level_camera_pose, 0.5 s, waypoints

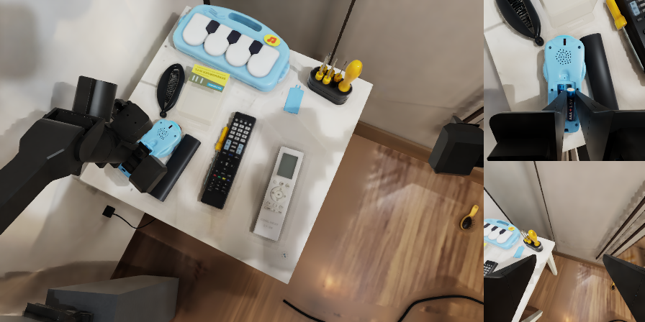R 332 462 173, 9 63 78, 99 -1 -11, 86. L -205 704 215, 24 94 24, 72 -1 -69, 8. Camera 762, 0 96 26, 100 0 0
R583616293509563578599499489086 L449676304524594524572499431008

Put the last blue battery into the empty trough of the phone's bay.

R583616293509562578599499489086 L449679304525594522570498429006
